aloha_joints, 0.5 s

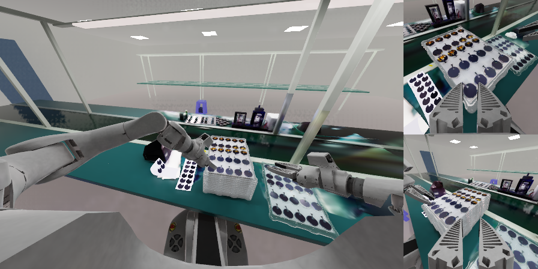R joints -120 -22 45 -136 19 -43 54, 182 -336 228, 77 43 -47, 49 -87 0, 50. L joints 28 51 64 -126 -100 60 35, 231 -29 187, 37 -47 -80, -78 -63 0, 44. Base. Camera -235 24 658, 86 1 -51, 1 -100 0
[0.483, 0.890, 1.119, -2.190, -1.753, 1.040, 0.605, 0.37, -2.099, -0.383, 0.778, -2.376, 0.323, -0.748, 0.950, 0.41, 0.000, 0.000, 0.000]

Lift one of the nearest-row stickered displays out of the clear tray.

[0.507, 0.891, 1.128, -2.193, -1.730, 1.022, 0.608, 0.37, -2.099, -0.383, 0.778, -2.376, 0.323, -0.748, 0.950, 0.42, 0.000, 0.000, 0.000]
